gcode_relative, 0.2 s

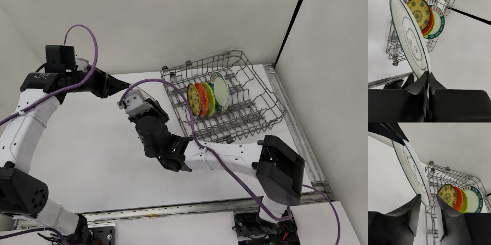R 341 41 281, 99 15 -3, 15 -89 44, 26. L 397 123 323, 53 -63 -56, 47 -33 82, 3. Camera -118 -34 846, 56 -3 -83, -8 -100 -2

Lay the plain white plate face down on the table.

T1 G91 G1 X-20.1 Y-7.5 Z-1.1 A0.1 B0.6 C-0.2 S26.0
T2 G91 G1 X-0.1 Y0.8 Z-0.6 A0.0 B0.0 C0.0 S0.0
